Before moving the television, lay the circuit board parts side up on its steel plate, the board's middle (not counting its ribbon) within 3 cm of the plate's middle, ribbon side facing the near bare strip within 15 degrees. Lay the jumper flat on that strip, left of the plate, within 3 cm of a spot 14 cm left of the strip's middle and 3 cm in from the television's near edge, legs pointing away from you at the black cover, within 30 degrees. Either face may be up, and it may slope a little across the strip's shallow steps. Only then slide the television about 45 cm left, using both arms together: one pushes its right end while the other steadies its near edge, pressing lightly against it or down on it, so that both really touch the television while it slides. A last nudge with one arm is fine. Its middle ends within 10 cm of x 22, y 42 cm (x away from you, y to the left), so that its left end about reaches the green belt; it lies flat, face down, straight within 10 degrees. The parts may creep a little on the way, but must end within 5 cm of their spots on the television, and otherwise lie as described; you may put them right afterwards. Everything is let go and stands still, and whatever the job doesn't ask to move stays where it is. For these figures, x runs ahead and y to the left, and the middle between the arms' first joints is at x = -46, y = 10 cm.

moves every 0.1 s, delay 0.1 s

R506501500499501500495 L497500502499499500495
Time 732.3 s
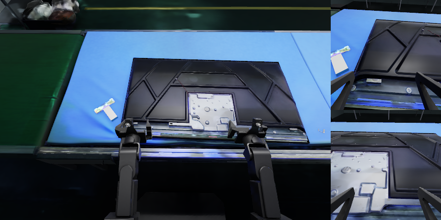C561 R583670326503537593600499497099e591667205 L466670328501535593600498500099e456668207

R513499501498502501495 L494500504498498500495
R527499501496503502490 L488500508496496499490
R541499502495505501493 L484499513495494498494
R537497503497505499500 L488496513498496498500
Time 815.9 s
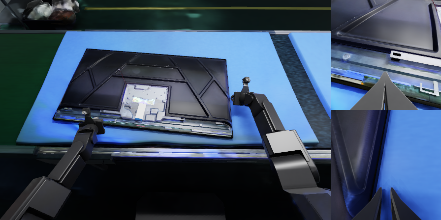C561 R590695372481580557598520505014e609640269 L414688340493557582600500509000e399629233

R453499499501493504500 L505512499
R445498499502492505500 L505511499
R444498499502492505500 L505510499
R443498498501491505500 L506509499
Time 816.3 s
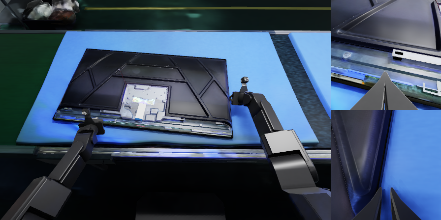C561 R589695373481580557598519506013e608640269 L414689340492557582600500509000e400629234

R441498498501491505500 L506509499
R440498499502492505500 L507509499
R439498499502492505500 L505507499
R437498498501491506500 L504506499
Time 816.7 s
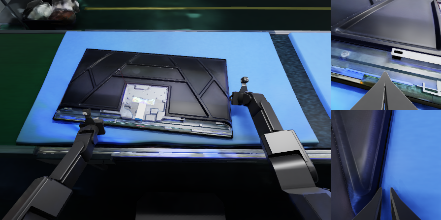C561 R589695373482580557598519505013e608641269 L414690340492557582600500509000e400630234

R435498498501491506500 L504506499
R434498499502491506500 L504506499
R432498499502491506500 L503506499
R431498498501490506500 L501506499
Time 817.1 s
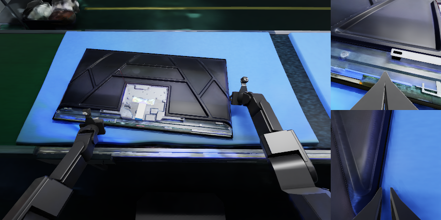C561 R589695373482580557598519504013e608641269 L414690340492556582600500510000e400630234

R429498498501490506500 L499506498
R428498499502490506500 L498506498
R428498499502490506500 L496506497
R429498498501490506500 L497506497
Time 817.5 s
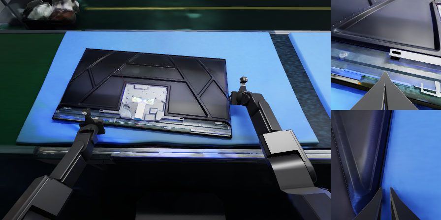C561 R588695373482580557598518504012e607641269 L414690341493556583600499509000e400630234

R429498498501490506500 L496505497
R428498498501490506500 L495505497
R428498497501490506500 L495505497
R429498497501490506500 L496506496
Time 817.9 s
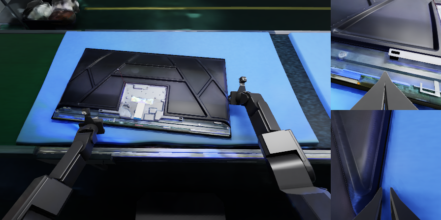C561 R587695373483580557598518504012e606641270 L413690341493556583600499509000e400630234

R429498497501489507500 L495506496
R428497497502489507500 L494506497
R428497497502490506500 L494505497
R429498497501490506500 L495505496
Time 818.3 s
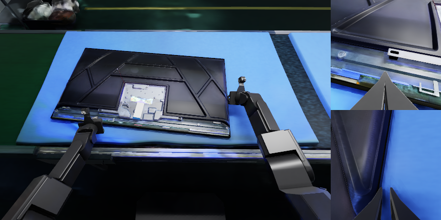C561 R586695373483580557598518504012e606641270 L413690341493556583600499509000e400630234

R429498497501489507500 L494505496
R428497497501489507500 L493505497
R428498497501490507500 L493506497
R427498497501490507500 L492506497
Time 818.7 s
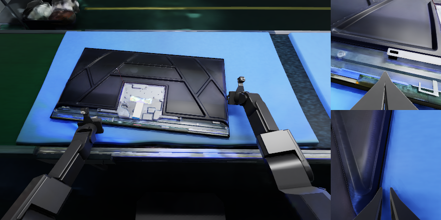C561 R585695373483580557598518504012e606641270 L412690342493556583600499509000e400629235

R429498497501490506500 L494506496
R500500500500500500500 L500500500500500500500
R500500500
R497500500
R494498501
R494499500
R494499501
R497499500501498501500 L500498500
R500498501501497502500 L500495500
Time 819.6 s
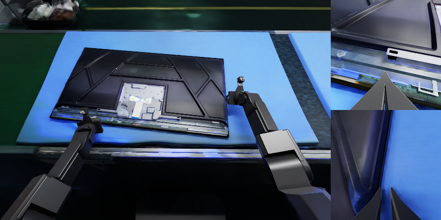C561 R585695373483580557598518504013e605641270 L412690342493556583600499508000e400629235

R502498500 L501494500499500500500
R505499500500499502500 L500492500
R507499500 L500489500
R508499501501500501500 L501489500500500501500
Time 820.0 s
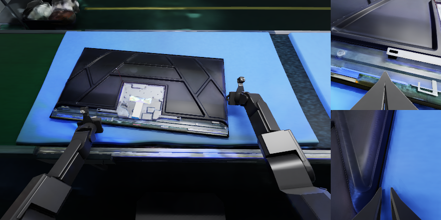C561 R585695373479580557598520508013e606641270 L412690342493558581600499509000e400629235

R507498501 L500490501
R507499501 L498491501
R506499501 L497491501
R504499501 L497491501
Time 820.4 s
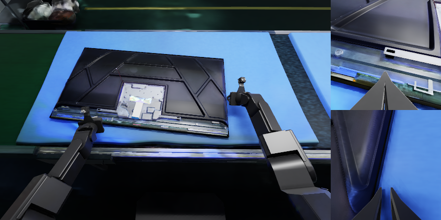C561 R586695372479579557598520509013e607641269 L413690342493558581600499510000e400629235

R504499501 L497491502
R504499501 L496493501
R504499501 L496495501
R503499501 L498496501
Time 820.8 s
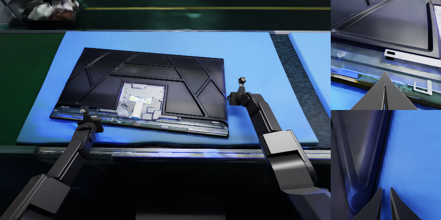C561 R586695372479579557598520508013e607641269 L413688342493558581600499509000e399628235

R502499501 L499498501
hold
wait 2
R497499501499501500500 L499501500
R493499501499502500500 L497504500
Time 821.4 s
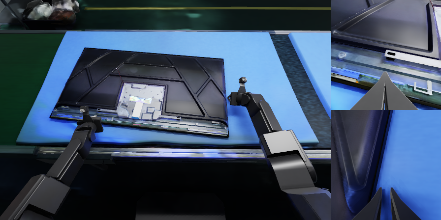C561 R587695373479579557598520507013e607641269 L412688342493558581600499509000e399628235

R487499502 L496507499
R481499501 L495509499
R469498501501496501500 L495510499
R459498500501494502500 L497511499
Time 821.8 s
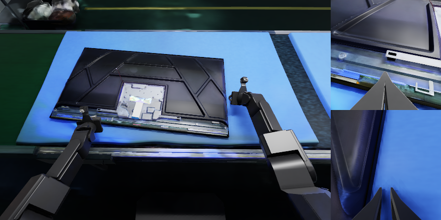C561 R588695373482580557598520504013e607641269 L412688342493557582600500509000e399628235

R450498500501493504500 L500511499499500499500
R449497499501493504500 L500511499
R449497499501492504500 L501509500
R444496499502491505500 L502508500
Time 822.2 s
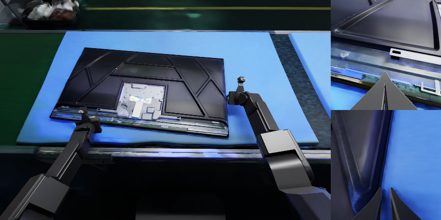C561 R585695373481580557598520505013e606641270 L410690342493557582600500508000e399628235

R443496498502491505500 L503507499
R443496498502491504500 L504507499
R441494500502491504500 L504507499
R440494500502491505500 L504507499
R438494499502491505500 L504505499
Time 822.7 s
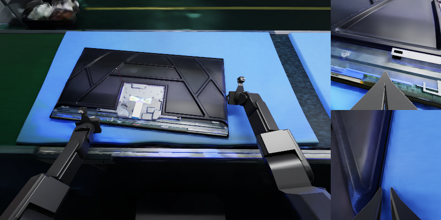C561 R585695373481580557598520505013e605641270 L410690342493557582600500509000e399628235

R436495498502491505500 L504505499
R434494499502491505500 L503505499
R433494499502491505500 L504505499
R432494499502490505500 L502505499
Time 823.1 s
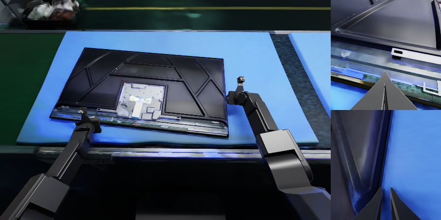C561 R585695373482580557598520503013e605641270 L410690342492557582600500509000e400628235

R430494498503490505500 L500505499
R429494498503490505500 L498505499
R428494497502489506500 L497505499
R429494497502489506500 L498505498
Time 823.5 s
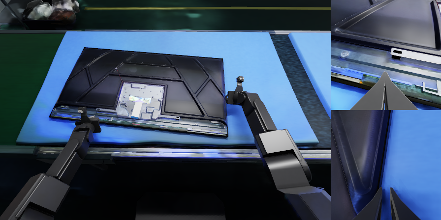C561 R584694374483580557598519502012e604642270 L409690343493556582600500509000e400628235

R429494498502489506500 L497504498
R428494498502489506500 L496505498
R428494497502489506500 L496505498
R429494497502489506500 L497505497
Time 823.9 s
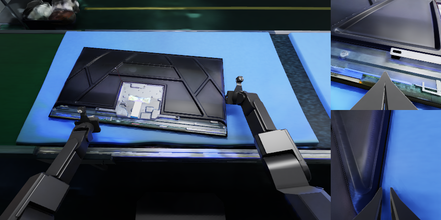C561 R583694374483580557598519503012e604642270 L408690343493556582600500508000e400628236

R429494497502489505500 L497505497
R428494497502490505500 L496505497
R428494497502489506500 L496505497
R429494497503489506500 L496504497
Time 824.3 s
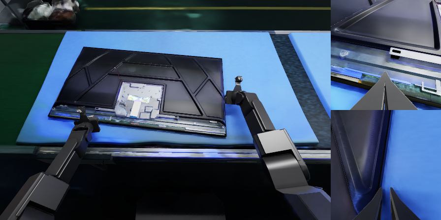C561 R582694374483580557598519502012e603642270 L408690343493556582600500508000e400628236

R430494497502489506500 L496505497
R428495496502489506500 L495504498
R428494496502489506500 L495505497
R428495496502489506500 L494505497
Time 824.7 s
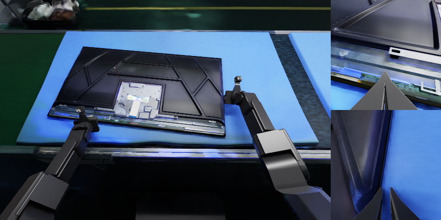C561 R581694374483580558598519503012e603642270 L407690344493556582600500508000e400628236

R428494496502489506500 L494505497
R429494496502489505500 L494505497
R428495496502489505500 L493505497
R429495496502490506500 L494504496
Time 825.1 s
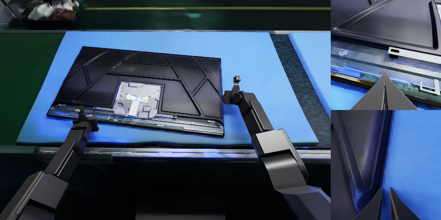C561 R580694374483580558598519503012e602642271 L406690344494556583600499508000e400628237

R429494496502490506500 L493504496
R428494495502489506500 L493505496
R428495495502489506500 L493504496
R429494495502489506500 L493505496
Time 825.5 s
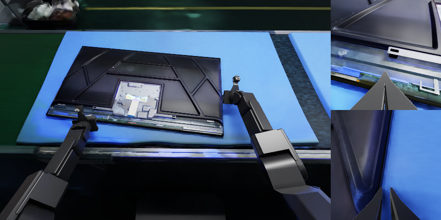C561 R579694374483580558598519503012e602642271 L405690344494556583600499508000e400628237

R429495495502489506500 L493504496
R429495495502489506500 L493504496
R428495495502489505500 L492504497
R429495495502489505500 L493504496
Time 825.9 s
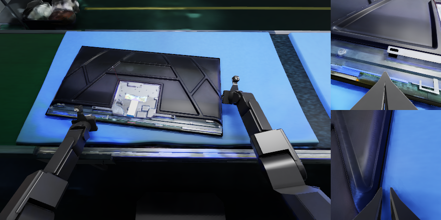C561 R578694374483580558598519503012e601643271 L405690345494556582600499508000e400628237

R428495495502489506500 L492504496
R428495495502490506500 L492503497
R429495494501490506500 L491501499
R428495494501489506500 L490501499
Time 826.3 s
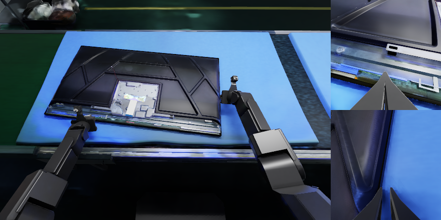C561 R576694374483580558598519503012e600643271 L404691345494557582600499508000e400627237

R428495494502489506500 L489501499
R429495494502490505500 L489501498
R429495494501490505500 L490501498
R429495494501489505500 L489501498
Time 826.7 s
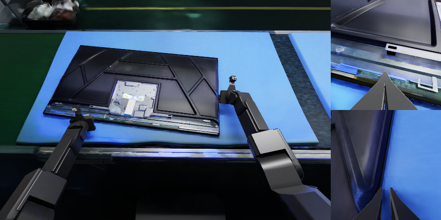C561 R574694374483580558598519503012e599643271 L402691345494557582600499508000e399627238

R429495494502489506500 L489501498
R428495494502490506500 L488501498
R428495493501490506500 L488502498
R428495493501489505500 L488501498
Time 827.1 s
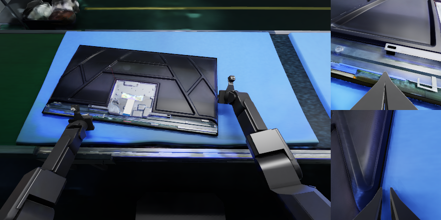C561 R573694374482579558598520503012e598643271 L400691346494557582600499508000e399627239

R429495493501489505500 L488501498
R430495493501490505500 L489502498
R430495493501490505500 L489502498
R429495493502490506500 L488502497
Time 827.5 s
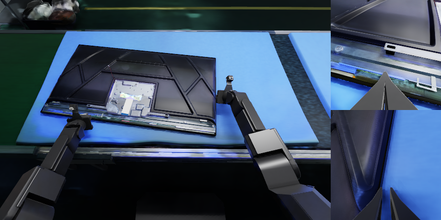C561 R571694374483580558598519503012e597643272 L398691347494557582600499508000e399626240

R430495493502490506500 L489502497
R431495492501490505500 L490502497
R432495492501490505500 L491502497
R433495493501489505500 L492502497
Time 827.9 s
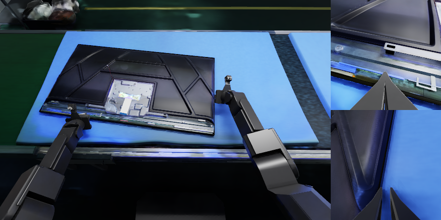C561 R569694375483579558598519503012e596644272 L397691347494557582600499508000e399626240

R434495493501489506500 L493502497
R447497494501491505500 L494502496
R458498495501493504500 L494502496
R459498495501493504500 L495502496
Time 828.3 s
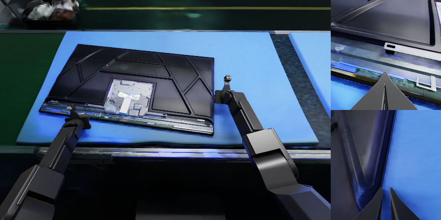C561 R568693375482579558598519504012e596644272 L396691347494557582600499508000e399626240

R467499495500494503500 L495501496
R474500495500495502500 L495501496
R479500496500496502500 L497501498
R483500496500496502500 L498501498
R487501497500497501500 L497501498
R489501497 L498501498
R492502497 L498501498
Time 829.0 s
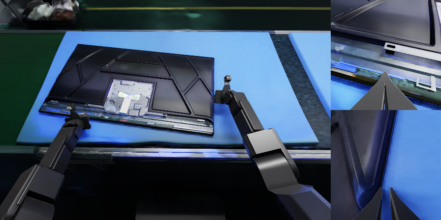C561 R568693374481579558598520505012e596644272 L396691347494557582600499508000e399626240

R493502497 L498501498
R494502497500499501500 L498501498
R497501498 L498501499
R497502497 L498501499
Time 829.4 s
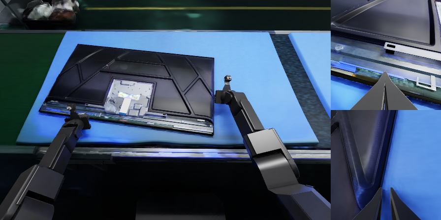C561 R568693374480579558598520506013e597644272 L396691347494557582600499508000e399626240

R496502497 L499501499
R496502497 L498501499
R496502497 L499501499
R496502497 L499501499
R497503497 L499501499
R497503497 L499501499
R497502498
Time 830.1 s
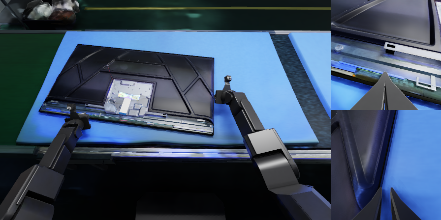C561 R568694374480579558598520506013e597644272 L396691347494557582600499508000e399626240

R498501499
R498501499
R497500499
R498501499
R497500500
R498500500
R498500500
R501498499 L499498499
R503496498 L499495499
R509488496500500499511 L499486499499500500513
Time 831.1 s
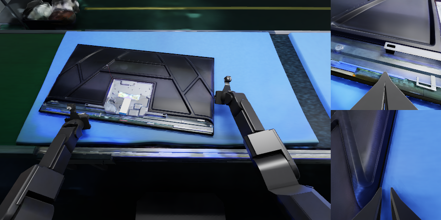C561 R568694373480579558598521506013e597644271 L396691347494557582600499508000e399625240

R515480495500500498511 L501478499499501500513
R522467491500500495521 L505465498497503499530
R526459488500501493516 L511454498495504497521
R528451485502500491524 L516442501495505497531
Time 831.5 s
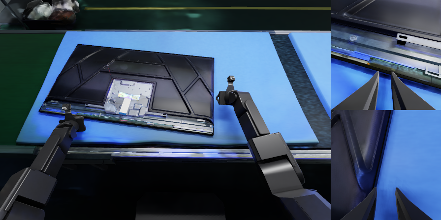C561 R572688368482583553598518506033e601645267 L391689341491567574599501511024e395620237

R526450482501499490516 L517440501494506497521
R524450481501498490516 L518442500494506498522
R522452482501498490509 L516442502495506498512
R518463488502499492505 L517447509499506497507
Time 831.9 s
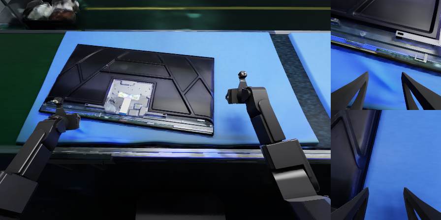C561 R581672359491587549600506507056e610645263 L391676334493581559600502509056e389610233

R512474492502500495500 L514455513503505498500
R507487496501500497500 L515470513504504498500
R506493500 L515477513505504499500
R506498501 L515479514506503499500
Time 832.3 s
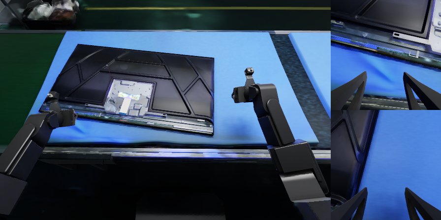C561 R584664356495587549600501508059e614643262 L392668333495584554600501507059e387604232

R506498501 L514479514506503499500
R505498501 L514480514506504498500
R505498501 L513480514506504499500
R504498501 L509484511505502499500
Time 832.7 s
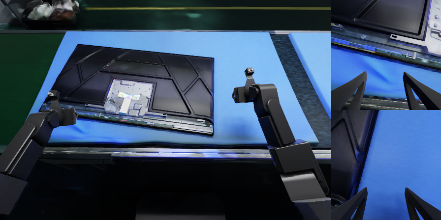C561 R585664356495587549600501508059e615643261 L393666334496583556600501506059e387604233

R503498501 L506491506503501499500
R502498501 L503496503
R501498501 L502498502
R500498501 L502498502
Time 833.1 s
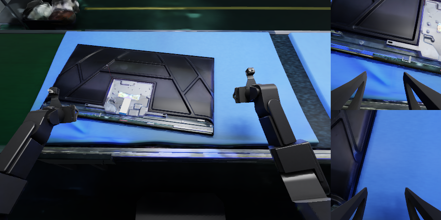C561 R586664356496587549600500508059e615643261 L395663336497581558600500505059e387604233

L502499501
hold
hold
hold
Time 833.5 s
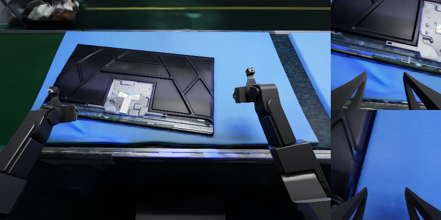C561 R586664356496587549600500508059e615643261 L395662336497581559600500505059e387604233

hold
hold
hold
hold
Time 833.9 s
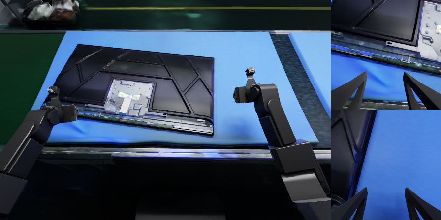C561 R586664356496587549600500508059e615643261 L395662336497581559600500505059e387604233

hold
hold
hold
hold
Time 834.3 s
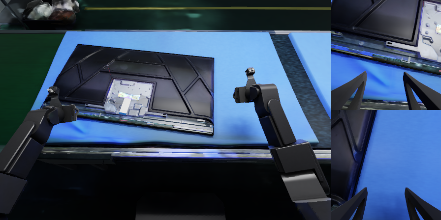C561 R586664356496587549600500508059e615643261 L395662336497581559600499505059e387604233

done
